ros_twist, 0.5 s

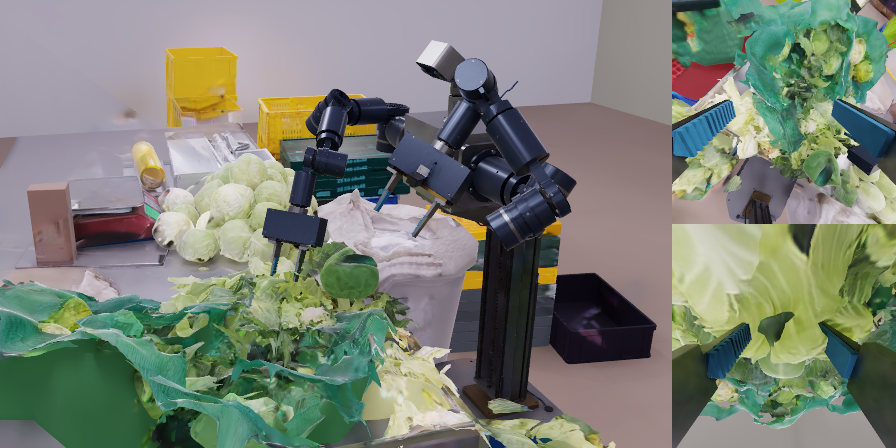R 502 59 132, 32 29 -90, -66 76 1, 62. L 365 433 392, 58 0 -82, 49 -80 35, 92. Camera 953 1675 880, -32 -88 -34, -94 34 0

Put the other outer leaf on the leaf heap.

right_twist: {linear: {x: 0.000, y: 0.000, z: -0.003}, angular: {x: 0.00, y: 0.01, z: 0.00}}
right_gripper: {position: 0.073}
left_twist: {linear: {x: 0.000, y: 0.000, z: 0.000}, angular: {x: 0.00, y: 0.00, z: 0.00}}
left_gripper: {position: 0.091}
